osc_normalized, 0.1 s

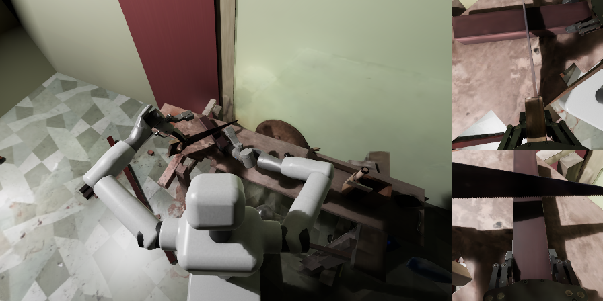R 549 14 39, 65 47 -59, 58 -81 0, 49. L 530 218 124, 23 -38 -90, -84 -55 2, 24. Camera -162 -29 1145, 52 3 -85, 4 -100 -1

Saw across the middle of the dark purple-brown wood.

[0.000, 0.000, 0.000, 0.000, 0.000, 0.000, 0.86, -0.098, 0.142, 0.012, 0.002, 0.001, -0.005, 1.00]
